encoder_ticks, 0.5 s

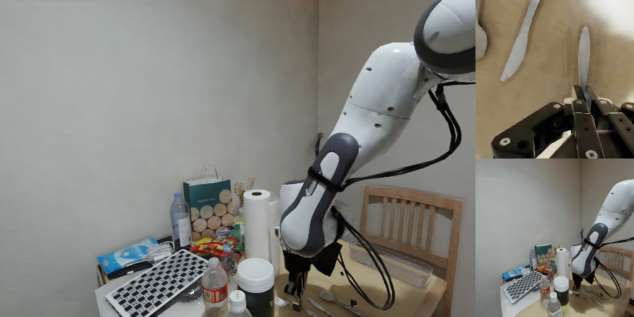R joints -1 35 2 -124 0 157 -19, 545 21 42, -3 2 -100, -36 93 3, 7. Camera 175 471 539, 80 -58 -15, -59 -80 -4
2042,2442,2075,642,2050,3834,1833,7

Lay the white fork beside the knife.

2065,2385,2031,509,2094,3928,1970,0
